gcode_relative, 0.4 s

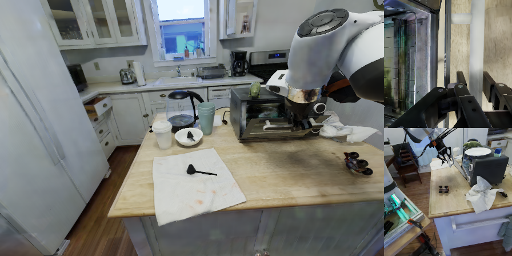R 478 -94 152, 15 -51 -85, -71 54 -45, 26. Camera 316 473 417, 71 -53 -46, -63 -77 -7

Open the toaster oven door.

G91 G1 X-19.4 Y15.5 Z-33.6 A-7.2 B-5.1 C-1.1 S25.5
